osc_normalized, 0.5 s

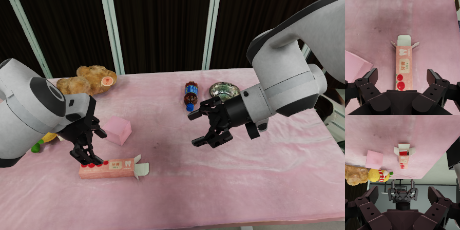R 415 -81 198, -6 86 -51, -100 -7 0, 85. L 399 182 128, 4 -44 -90, -100 -6 -2, 85. Camera -12 -18 725, 67 -1 -74, 0 -100 1

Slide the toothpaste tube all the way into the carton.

[0.000, 0.000, 0.000, 0.000, 0.000, 0.000, -0.99, -0.002, -0.001, 0.001, 0.000, 0.002, 0.000, -0.99]
